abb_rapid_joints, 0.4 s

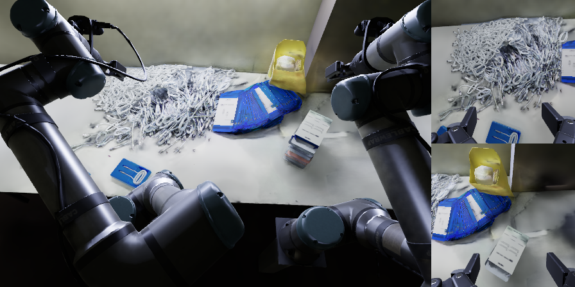R joints -73 -55 -111 -77 83 16, 380 -363 429, 49 -1 -87, -2 -100 0, 88. L joints -46 -53 -111 -85 73 41, 371 356 422, 47 1 -88, -1 -100 -2, 87. Camera -189 -13 939, 54 4 -84, 5 -100 -1
T_ROB_R: MoveAbsJ [-73.3,-54.8,-110.7,-77.4,82.9,15.5], vmax, fine, tool0;
T_ROB_R: g_MoveTo 87.6;
T_ROB_L: MoveAbsJ [-46.3,-53.3,-110.6,-84.9,73.1,40.9], vmax, fine, tool0;
T_ROB_L: g_MoveTo 87.3;

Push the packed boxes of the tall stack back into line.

T_ROB_R: MoveAbsJ [-94.9,-62.0,-113.2,-72.7,108.3,2.7], vmax, fine, tool0;
T_ROB_L: MoveAbsJ [-50.7,-44.0,-122.7,-76.3,69.5,47.5], vmax, fine, tool0;
T_ROB_L: g_MoveTo 73.8;
